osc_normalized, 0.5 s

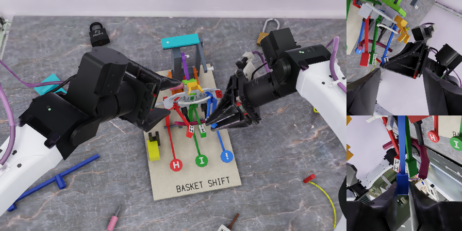R 302 -72 203, -12 81 -57, -36 -57 -74, 15. L 324 26 275, 57 -49 -66, 59 -31 74, 60. Camera 5 6 868, 42 1 -91, 0 -100 -1

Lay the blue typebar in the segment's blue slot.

[0.006, -0.020, -0.031, 0.000, 0.000, 0.000, 1.00, 0.000, 0.000, 0.000, 0.000, 0.000, 0.000, -0.35]
